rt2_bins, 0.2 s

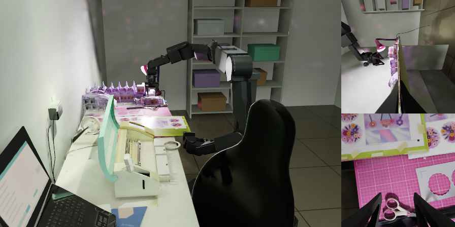R 425 -445 129, 4 49 -87, 100 -8 0, 48. L 231 -19 0, 2 -100 -1, 4 1 -100, 2. Camera 502 1789 805, -9 -94 -34, -100 9 0

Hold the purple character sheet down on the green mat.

0 128 128 128 128 128 128 144 128 128 128 128 128 128 163
